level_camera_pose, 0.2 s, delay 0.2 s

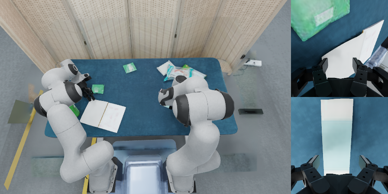R 210 1168 553, -1 100 -2, -41 -2 -91, 80. L -414 1174 595, 47 67 -57, 71 -68 -21, 51. Camera 1211, 0 89 46, 100 0 0
R552792388499600498459498409080 L396794399547567443571432479051

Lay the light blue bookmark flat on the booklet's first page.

R555793389500600500459500409080 L396794399547567442571432479052
